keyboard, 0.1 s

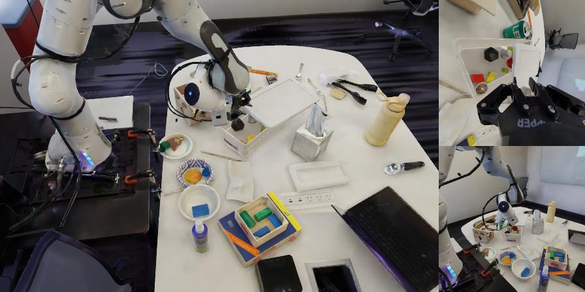R 109 890 917, 56 66 49, 54 -75 38, 37. Camera 1087, 0 78 63, 100 0 0

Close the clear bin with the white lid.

-
